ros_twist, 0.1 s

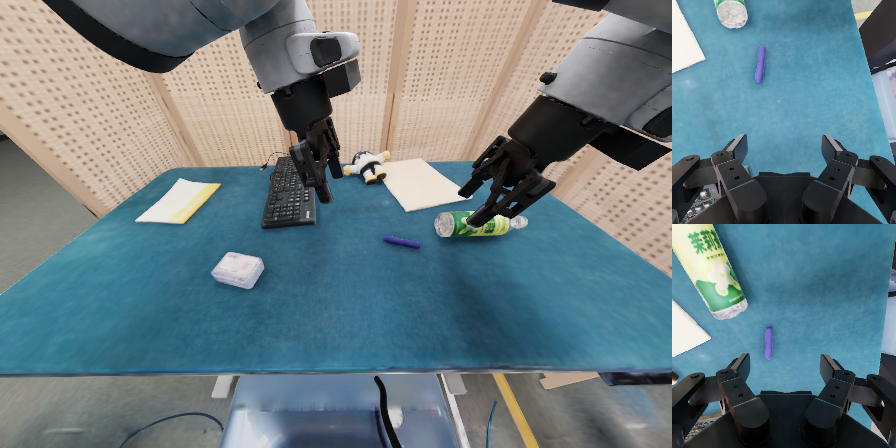R 412 -200 162, 7 31 -95, -98 18 -1, 73. L 431 36 183, -5 -28 -96, -99 14 1, 77. Camera 124 -1 371, 73 8 -67, 8 -100 -2

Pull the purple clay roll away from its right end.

right_twist: {linear: {x: 0.046, y: 0.045, z: -0.115}, angular: {x: 0.19, y: -0.04, z: -0.11}}
right_gripper: {position: 0.073}
left_twist: {linear: {x: 0.066, y: -0.180, z: -0.162}, angular: {x: -0.27, y: 0.02, z: -0.17}}
left_gripper: {position: 0.072}
